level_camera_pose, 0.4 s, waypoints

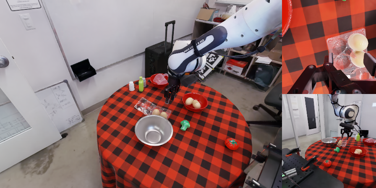R 147 582 653, -14 97 -17, -67 -22 -71, 57. Camera 699, -2 63 78, 100 4 0
R537645413486597483433478429057

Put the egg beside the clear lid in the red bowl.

R521650411485595473453469417061
